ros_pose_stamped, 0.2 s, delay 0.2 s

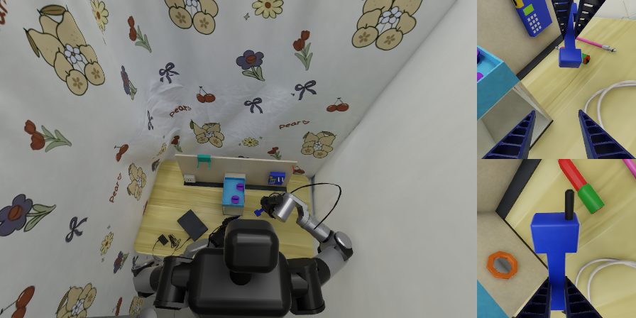R 383 -137 143, 35 18 -92, -68 -63 -38, 16. L 319 -17 124, 68 -62 -39, -73 -62 -29, 51. Camera -82 22 1413, 52 -1 -85, 2 -100 2
right_pose: {position: {x: 0.3833, y: -0.1367, z: 0.1429}, orientation: {x: -0.892, y: 0.403, z: -0.127, w: 0.158}}
right_gripper: {position: 0.0158}
left_pose: {position: {x: 0.3189, y: -0.0173, z: 0.1242}, orientation: {x: 0.723, y: -0.418, z: 0.539, w: 0.114}}
left_gripper: {position: 0.0515}

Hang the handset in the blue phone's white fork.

right_pose: {position: {x: 0.4209, y: -0.1267, z: 0.1359}, orientation: {x: -0.907, y: 0.323, z: -0.187, w: 0.196}}
right_gripper: {position: 0.0000}
left_pose: {position: {x: 0.3242, y: 0.0430, z: 0.1083}, orientation: {x: 0.792, y: -0.349, z: 0.487, w: 0.113}}
left_gripper: {position: 0.0925}
